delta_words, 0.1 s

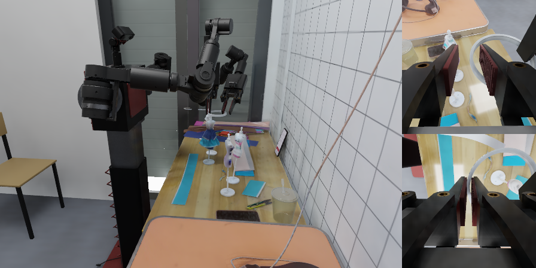R 34 310 1157, 0 100 0, 99 0 -11, 5. L 118 304 1144, -30 57 -76, -93 0 37, 26. Camera 640, 0 34 94, 100 0 0

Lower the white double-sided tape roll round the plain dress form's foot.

R right 0 tipaway 0 close 5 L left 1 down 2 near 2 open 2
